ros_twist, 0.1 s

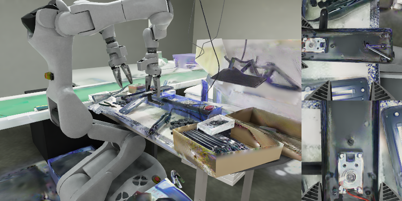R 471 -118 128, 3 -1 -100, 2 100 -1, 88. L 340 -33 190, 18 -28 -94, -98 -2 -19, 61. Camera -332 -1044 459, 62 73 -29, 76 -65 1

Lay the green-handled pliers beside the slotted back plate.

right_twist: {linear: {x: -0.192, y: -0.085, z: -0.031}, angular: {x: -0.02, y: 0.27, z: -0.06}}
right_gripper: {position: 0.048}
left_twist: {linear: {x: -0.010, y: 0.219, z: -0.075}, angular: {x: 0.28, y: 0.21, z: 0.27}}
left_gripper: {position: 0.066}
